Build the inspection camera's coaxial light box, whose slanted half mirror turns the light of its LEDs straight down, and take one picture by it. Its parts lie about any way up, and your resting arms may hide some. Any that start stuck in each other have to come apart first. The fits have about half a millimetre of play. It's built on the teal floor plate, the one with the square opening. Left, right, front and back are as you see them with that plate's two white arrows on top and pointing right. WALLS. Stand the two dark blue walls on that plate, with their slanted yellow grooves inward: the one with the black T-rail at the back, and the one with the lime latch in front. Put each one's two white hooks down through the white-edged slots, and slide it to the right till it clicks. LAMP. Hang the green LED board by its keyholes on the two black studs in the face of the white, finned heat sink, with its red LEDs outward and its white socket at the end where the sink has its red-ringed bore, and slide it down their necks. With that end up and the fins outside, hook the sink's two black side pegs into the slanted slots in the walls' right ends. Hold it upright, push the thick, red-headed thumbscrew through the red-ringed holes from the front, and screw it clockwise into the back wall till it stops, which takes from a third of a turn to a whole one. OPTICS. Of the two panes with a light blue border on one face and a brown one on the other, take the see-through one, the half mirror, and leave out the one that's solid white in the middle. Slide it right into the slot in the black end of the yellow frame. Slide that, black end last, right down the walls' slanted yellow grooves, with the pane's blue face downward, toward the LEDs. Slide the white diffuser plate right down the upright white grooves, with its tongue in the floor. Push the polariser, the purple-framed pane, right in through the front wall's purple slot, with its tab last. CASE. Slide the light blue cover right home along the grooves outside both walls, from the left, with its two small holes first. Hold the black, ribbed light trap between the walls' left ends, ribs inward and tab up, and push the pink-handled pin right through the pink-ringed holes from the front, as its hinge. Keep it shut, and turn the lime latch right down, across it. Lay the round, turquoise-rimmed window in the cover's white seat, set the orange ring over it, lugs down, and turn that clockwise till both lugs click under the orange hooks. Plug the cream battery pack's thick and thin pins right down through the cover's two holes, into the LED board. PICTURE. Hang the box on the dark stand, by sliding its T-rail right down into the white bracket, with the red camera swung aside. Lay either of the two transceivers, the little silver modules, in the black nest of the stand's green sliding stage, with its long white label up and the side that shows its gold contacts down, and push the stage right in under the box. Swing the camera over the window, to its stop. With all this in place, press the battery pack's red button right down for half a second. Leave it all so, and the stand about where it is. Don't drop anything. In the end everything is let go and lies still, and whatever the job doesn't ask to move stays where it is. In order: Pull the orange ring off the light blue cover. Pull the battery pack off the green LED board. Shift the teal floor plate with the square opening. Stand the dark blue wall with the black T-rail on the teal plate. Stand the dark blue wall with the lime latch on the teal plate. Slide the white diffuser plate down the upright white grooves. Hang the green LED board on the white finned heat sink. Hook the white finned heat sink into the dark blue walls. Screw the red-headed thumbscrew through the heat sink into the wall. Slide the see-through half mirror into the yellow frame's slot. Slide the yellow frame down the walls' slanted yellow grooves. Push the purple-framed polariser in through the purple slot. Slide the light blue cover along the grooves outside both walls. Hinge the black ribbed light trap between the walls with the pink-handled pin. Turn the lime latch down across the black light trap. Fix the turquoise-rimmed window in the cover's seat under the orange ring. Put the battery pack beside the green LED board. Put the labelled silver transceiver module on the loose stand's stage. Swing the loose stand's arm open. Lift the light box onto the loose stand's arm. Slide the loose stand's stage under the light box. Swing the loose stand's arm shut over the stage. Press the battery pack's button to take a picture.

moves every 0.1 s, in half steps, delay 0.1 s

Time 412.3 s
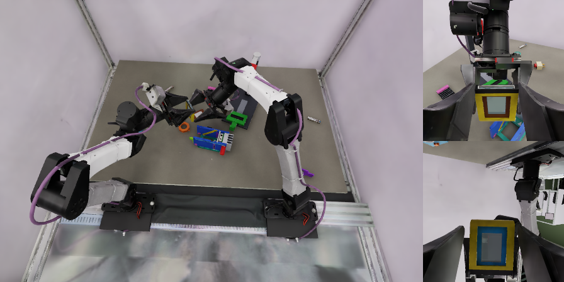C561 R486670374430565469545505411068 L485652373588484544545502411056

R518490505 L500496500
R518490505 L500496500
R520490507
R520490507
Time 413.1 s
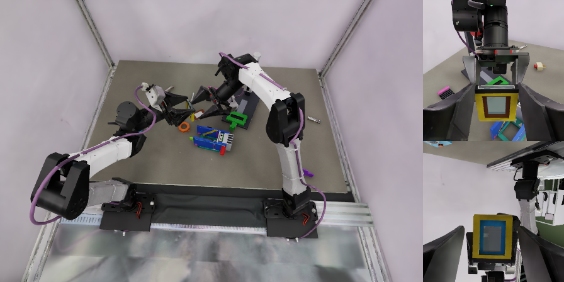C561 R490669375431565469545505411068 L485652373588483544545503411056

R504494500
R504494500
R502494500
R502496500
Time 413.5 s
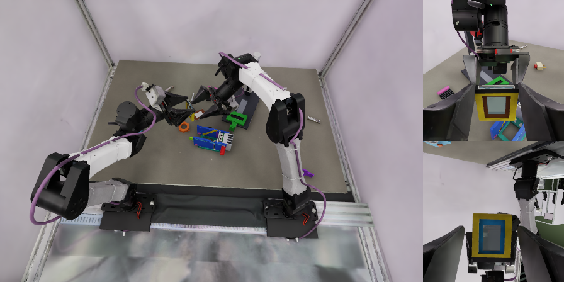C561 R490668375431565468545504411068 L485652373588483544545503411056

hold
hold
hold
hold
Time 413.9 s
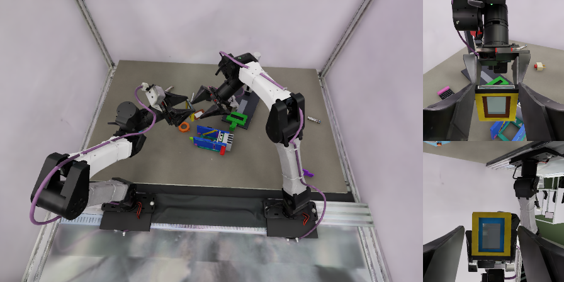C561 R490668375431564468545503411068 L485652373588483544545503411056

R508498498514494507500
R514496495527488515500
R522496491539484520500
R525484489549482526500
R527466487559480529500
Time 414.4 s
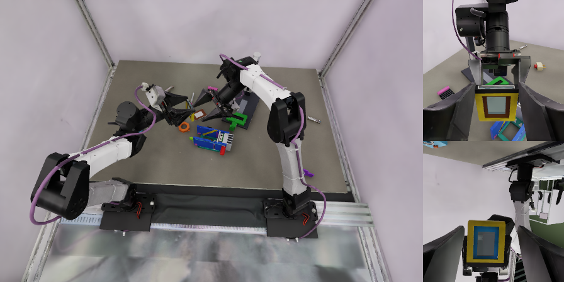C561 R493673374430564467549510414068 L485652373588483544545503411056

R524456489566478531500
R523464487568478531500
R523476487565478529500
R525484485565478527500
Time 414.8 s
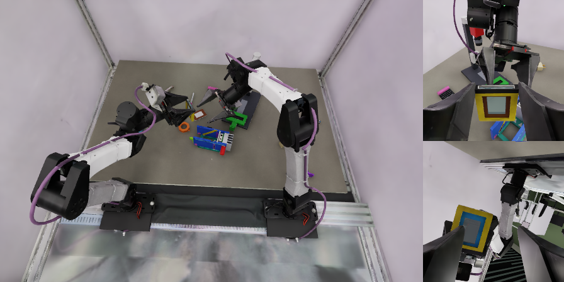C561 R498670371424561477554539426068 L485652373588483544545503411056

R525484489567478527500
R525484489569478525500
R525484489569478525500
R525486487569478525500
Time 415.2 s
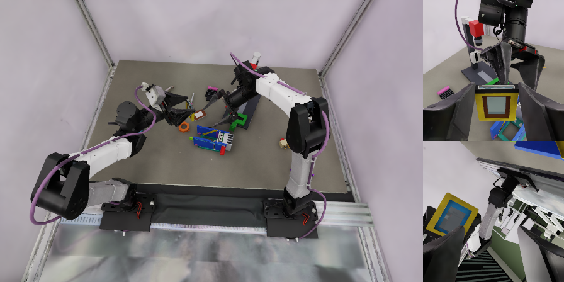C561 R502670369421559483556558441068 L485652373588483544545503411056

R525490487569478523500
R525494487571478521500
R525494489573478521500
R525496489573478521500
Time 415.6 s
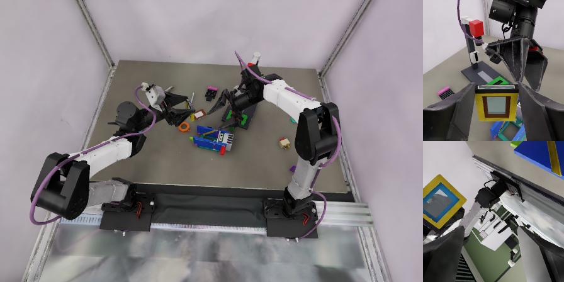C561 R506671366418556490555574462068 L485652373588483544545503411056

R526496491573480519500
R526498491573480519500
R526496493575480516500
R526494495575480516500
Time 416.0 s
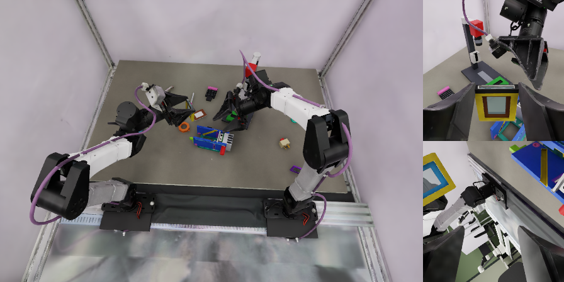C561 R511673363414552496552585487068 L485652373588483544545503411056

R528490497575480514500
R528490499575482512500
R528490499575482510500
R528492499575482510500 L526512505497508514490
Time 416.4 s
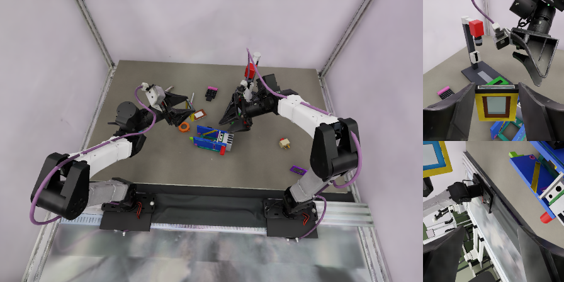C561 R516673362412547503547587515068 L485652373588483544545503411056

R528492499574482509500 L555524509491516526490
R518492501558486507500 L552526508491516526490
R518494501558486507500 L566550497486522535490
R518494503562486505500 L567572485482524543490
